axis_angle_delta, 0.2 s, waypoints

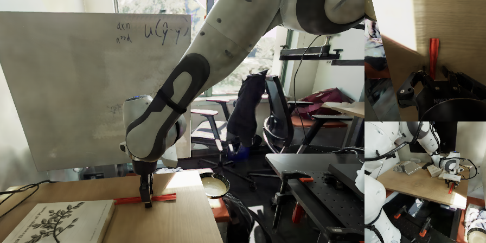R 650 -98 10, -4 1 -100, -11 99 2, 58. Camera 528 379 455, 2 -94 -33, -100 -2 -1

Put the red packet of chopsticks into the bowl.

position: 0.8 -0.2 -1.2; rotation: -0.36 -0.93 -0.11 2.1
